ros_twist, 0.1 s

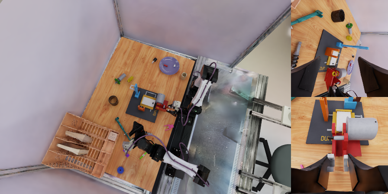R 153 -41 94, 94 4 -33, 6 -100 5, 40. L 325 191 222, 82 -34 -46, 26 -50 82, 84. Camera 214 303 1349, 10 -28 -95, -94 -34 0

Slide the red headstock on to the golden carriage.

right_twist: {linear: {x: 0.026, y: 0.000, z: -0.012}, angular: {x: 0.00, y: 0.00, z: 0.00}}
right_gripper: {position: 0.000}
left_twist: {linear: {x: 0.000, y: 0.000, z: 0.000}, angular: {x: 0.00, y: 0.00, z: 0.00}}
left_gripper: {position: 0.084}
